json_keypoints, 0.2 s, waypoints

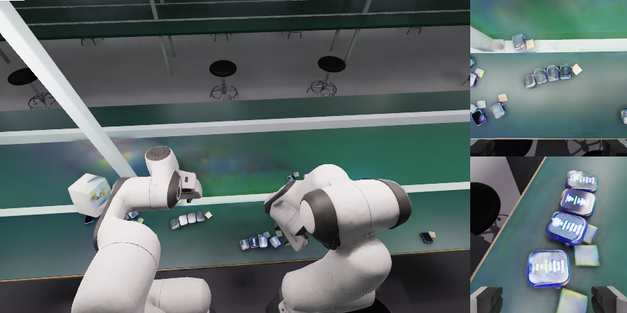R 264 -191 60, -16 32 -93, 92 39 -2, 68. L 329 233 314, 0 2 -100, -1 -100 -2, 78. Camera -113 35 1107, 63 -3 -78, -6 -100 -1
{"right": {"points": [283.0, -230.2, 172.3, 223.3, -208.5, 61.4, 304.0, -174.2, 59.4]}, "left": {"points": [328.9, 231.4, 433.8, 328.9, 184.5, 313.0, 329.9, 282.5, 314.7]}}

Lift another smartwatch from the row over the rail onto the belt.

{"right": {"points": [280.3, -220.4, 162.1, 219.8, -200.0, 51.4, 299.8, -162.8, 49.6]}}
